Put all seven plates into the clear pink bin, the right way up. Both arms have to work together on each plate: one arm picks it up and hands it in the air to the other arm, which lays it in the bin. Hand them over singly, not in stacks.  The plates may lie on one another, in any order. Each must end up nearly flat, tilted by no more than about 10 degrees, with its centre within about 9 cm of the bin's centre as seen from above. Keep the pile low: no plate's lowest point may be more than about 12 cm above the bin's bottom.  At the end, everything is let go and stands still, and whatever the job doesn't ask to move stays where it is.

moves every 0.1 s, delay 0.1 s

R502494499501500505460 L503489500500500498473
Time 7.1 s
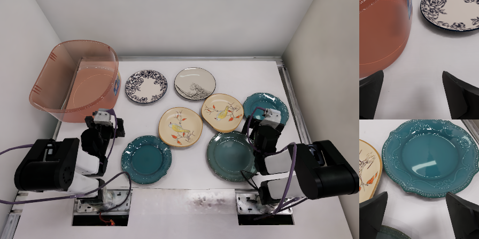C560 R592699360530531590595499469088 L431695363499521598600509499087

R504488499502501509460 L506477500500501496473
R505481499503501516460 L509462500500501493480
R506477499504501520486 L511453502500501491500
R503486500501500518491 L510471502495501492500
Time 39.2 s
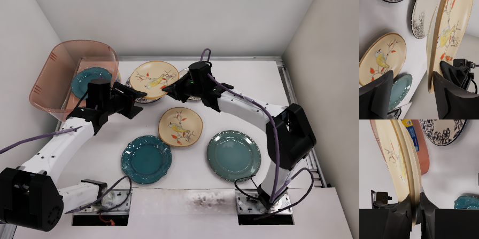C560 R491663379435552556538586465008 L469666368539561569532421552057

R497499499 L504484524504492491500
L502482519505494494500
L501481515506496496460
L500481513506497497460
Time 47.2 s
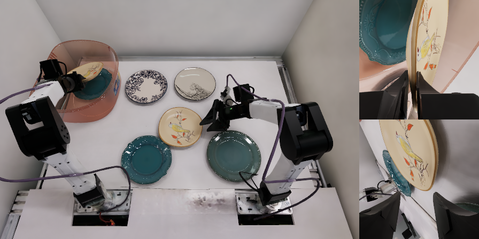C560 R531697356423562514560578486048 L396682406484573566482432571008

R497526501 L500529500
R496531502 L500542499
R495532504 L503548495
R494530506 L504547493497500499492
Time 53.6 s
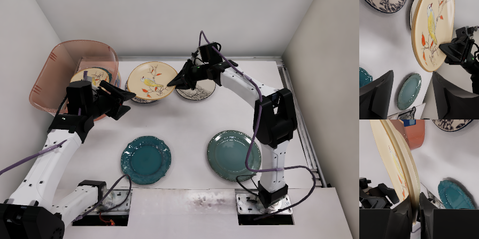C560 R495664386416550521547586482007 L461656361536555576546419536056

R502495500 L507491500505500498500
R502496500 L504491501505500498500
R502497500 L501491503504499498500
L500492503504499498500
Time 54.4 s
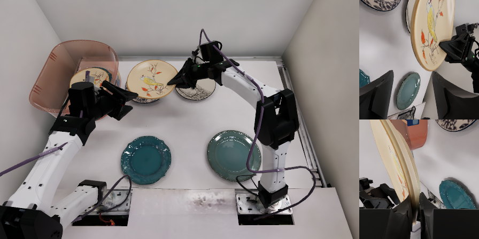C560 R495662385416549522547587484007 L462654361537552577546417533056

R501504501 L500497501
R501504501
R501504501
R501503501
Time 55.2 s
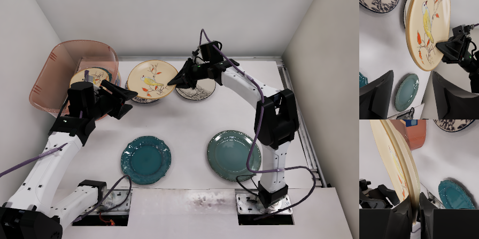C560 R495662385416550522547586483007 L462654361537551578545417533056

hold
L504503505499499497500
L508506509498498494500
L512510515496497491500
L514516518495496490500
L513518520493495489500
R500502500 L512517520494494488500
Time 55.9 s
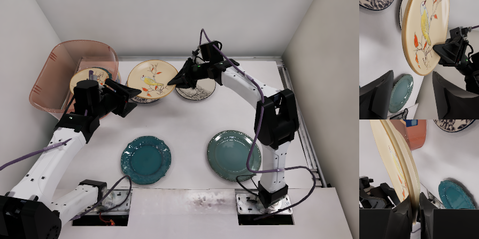C560 R495662385416550523547587484007 L466656365539550577539415536056

R500502500 L510514521494492487500
R500502500 L509513522494492487500
R500502500 L508513520494492488500
R500502500 L507512519495493488500
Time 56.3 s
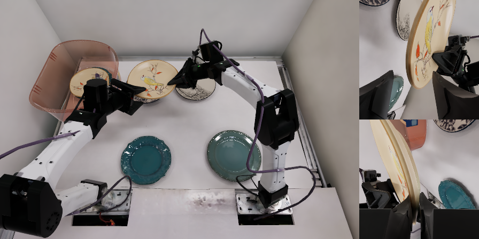C560 R495662385416550523547587484007 L470660370540551576527414543056

R500502500 L505507512497494492500
R500502500 L502505507498496495500
R500502500 L500504503499498497460
R500502500 L499505502499499498460
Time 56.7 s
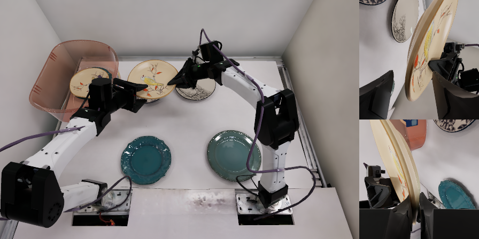C560 R495662385416550523547587484007 L471660374540550577518413546051

L499506501499499499460
R500502500 L499507501499499500481
R500502499 L499505502499499500487
R499503499 L499502502500500500492
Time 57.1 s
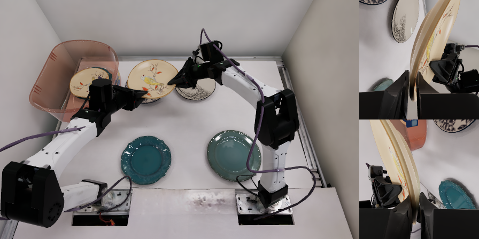C560 R495662386416550523547587483007 L471661374540550577517413547008

R499502499 L499502501500500500493
R499502498 L499502500500500500493
R499502498500499500540 L500499500
R499502498500499500540 L500496500501500500493
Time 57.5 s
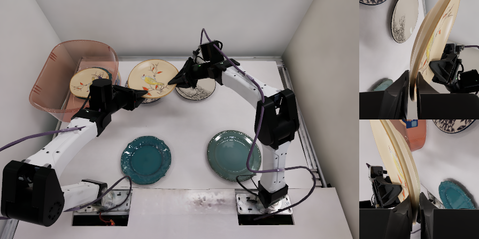C560 R495662386417550523547587483009 L471661374540549577517413547007

R499502498500499500540 L500493499502500499493
R501506499498501499540 L502478501507501498493
R502506499498501499536 L501477502507501498493
R502507499498501498523 L502474503508501498493
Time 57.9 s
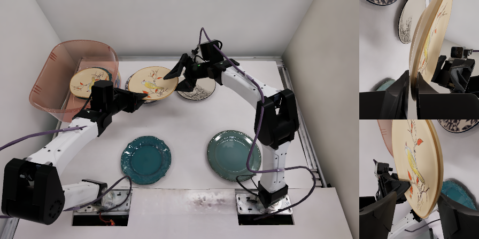C560 R494660386415547522545588486071 L471666373539554574517416552007

R511505497497502498500 L503470505510502497493
R520501494497502498500 L503468506511502497493
R532496491497502498500 L504467507512502497493
R541489487497501498500 L504467507512502497493
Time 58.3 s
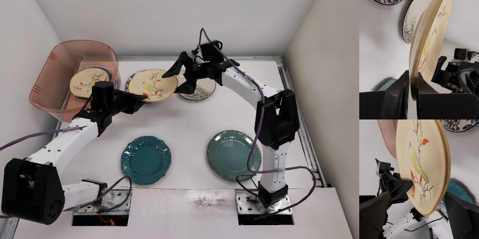C560 R495660385415548522545588486083 L470667372538556573517418554007

R548483488 L504467507512502497493
R550484486498500498500 L503468507512502497493
R548491480497500498500 L496467509511500497493
R547499476495500497500 L489471511509498498493
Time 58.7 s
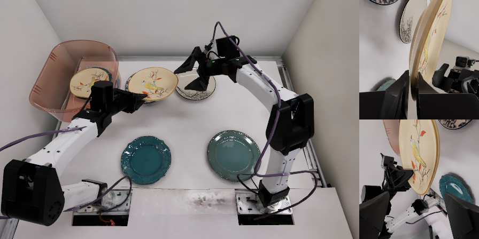C560 R508652384415546525544589487083 L471664373539553575517416551007

R544510470494501497500 L476476515506495499493
R541516467495502498500 L468481517503493501493
R538524464495502498494 L463485518501492501493
R535525465496503499494 L462488517500492501493
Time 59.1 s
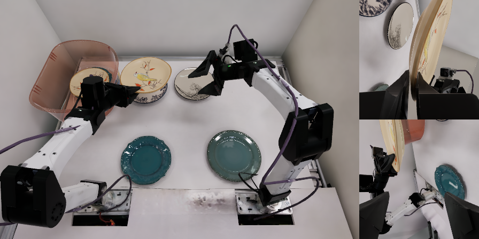C560 R522654374416548526545588483082 L461656378534546582512411545007

R533524469498504500491 L463495516498492501493
R533524471500504500495 L463503515495492501493
R533523471500504500493 L463509516494492501493
R533523472501504500500 L462512517493492501493
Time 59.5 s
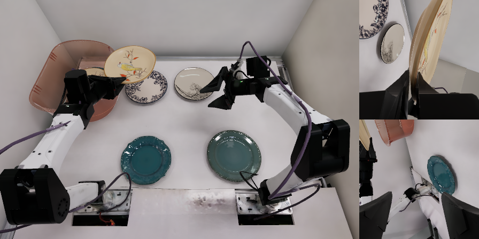C560 R530659365417549528545587480073 L450651383526543587509410542007

R532524471500504500494 L461512517493492500493
R532525470500504500500 L461511517494492500493
R531525470499504500494 L461510517495492500493
R531526469499503500500 L461510517495492500493
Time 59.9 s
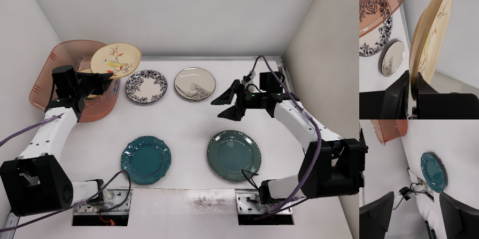C560 R540664357419548533544588479067 L437652388516545588505411545007

R531526468499503500493 L461509518495493500493
R530527466498503501500 L461509518496492500493
R530528463497503501494 L461508518496492499493
R529528461496502501500 L461510517496492499493
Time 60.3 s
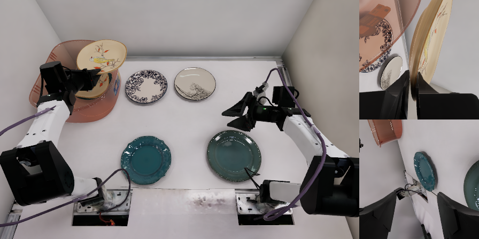C560 R551671348422547541542588480060 L422652394506546589501411546007

R528528460495502501494 L460509519496492499493
R527529459494502502495 L459509519496491500493
R525529457494501503493 L460513519495491500493
R524528455494501504500 L460518519493490500493
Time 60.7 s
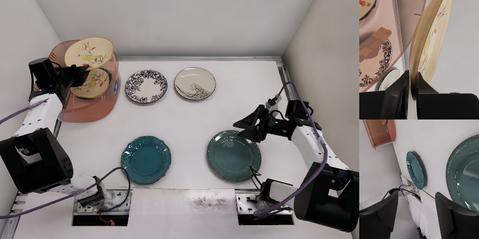C560 R561676342425548545543588478054 L411652398500547589497412546007

R522526454494501504494 L462528517490489499493
R520526453493500505500 L464537516488488499493
R517526452493500506494 L472548511484488498493
R516523451494499507500 L478556508482488497493
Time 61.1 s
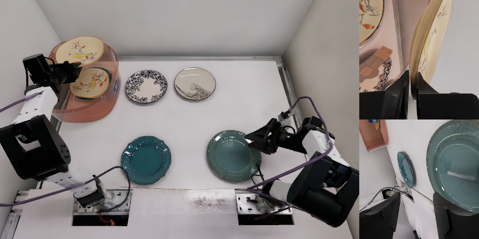C560 R574684332429550550543587475047 L400658405491551586493414550007

R514521451495499507493 L485558504481489497493
R511518453495498507495 L491556501481490496493
R502512460495496506500 L495543499485492496493
R498508464496495506500 L498534499488493497493
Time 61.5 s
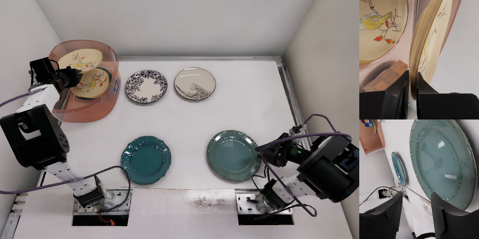C560 R583692323432548554541587474041 L395672406485562577488422561007

R496505468495496507500 L500527500490495497493
R496504470494497509500 L501524501491495497493
R495502473493498509500 L501524500491496497493
R492499476494497509495 L501523498491496497493
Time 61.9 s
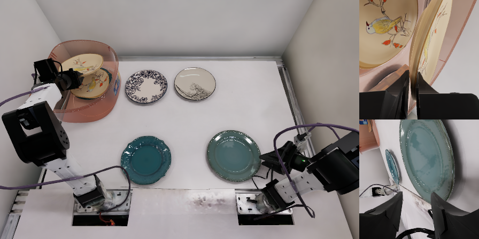C560 R586695318432549555543587475041 L395674406484565575487424563007

R491497479494497510495 L501520497492496497493
R491495480494498511500 L501517497493497497493
R491495481494498511500 L501515498494497497493
R492493483494499511500 L502515498494497497493
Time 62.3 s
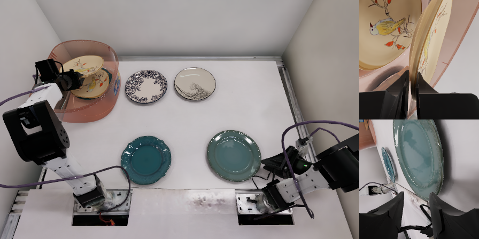C560 R589698315433550555544586475037 L395676406483566573486425564007

R491493483494498511500 L502515498494497497493
R489491485494498512500 L502515498494498498493
R487490487494498512500 L501512497495498498493
R485488489494498512500 L500507497497499499493
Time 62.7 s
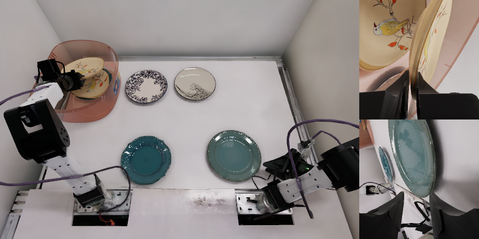C560 R590699313433551555545586475037 L396679406484570570483428568007

R485487490494499513500
R485487490494499513500 L499498500
R485487490494499513500 L499497501
R486487491495499512500 L499497501
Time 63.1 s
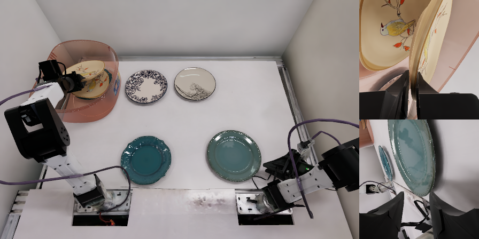C560 R590699313432550554544586475037 L396680406484571569482430569007

R488488494496499510500 L499497501
R490490496497500507500 L500497501
R493493498498500505500 L500497501
R496496499499500503500 L500497501
